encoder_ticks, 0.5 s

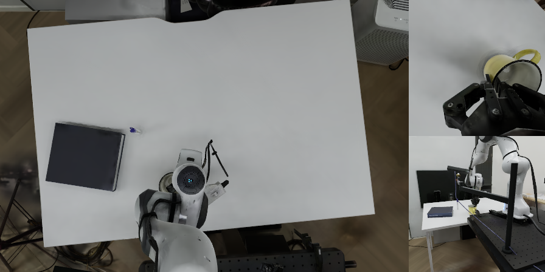R joints 21 32 0 -137 35 166 -44, 434 149 66, -7 11 -99, -51 85 13, 9. Camera 527 79 1237, 4 -1 -100, -9 -100 1
2291,2414,2044,490,2443,3934,1549,9

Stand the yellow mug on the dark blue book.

2408,2350,1982,578,2322,3786,1718,0
